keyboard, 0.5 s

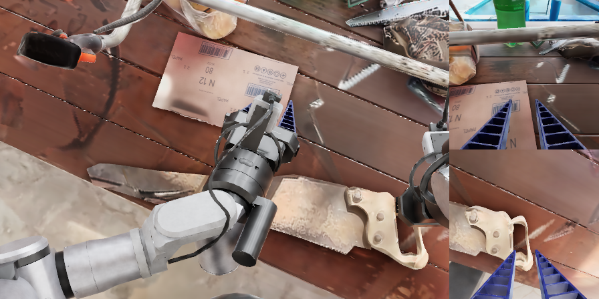R 308 1034 144, -1 100 5, 100 1 2, 31. L 89 1054 340, 37 40 84, 92 -1 -40, 36. Camera 1115, 0 97 24, 100 0 0

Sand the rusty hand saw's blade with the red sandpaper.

R> a1 f7 s1 k2 q1 x1 L> d9 f4 w4 x2
